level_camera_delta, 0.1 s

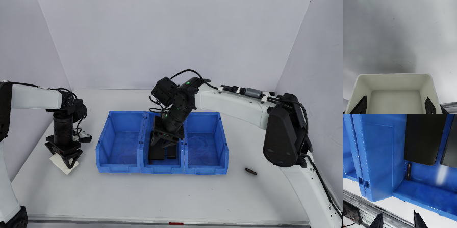R -42 541 470, -43 90 -3, 90 43 3, 36. L -387 625 463, -22 95 -23, 82 5 -57, 70. Camera 675, 0 66 76, 100 0 0

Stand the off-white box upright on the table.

R548471499507491497502 L504489515518494494495
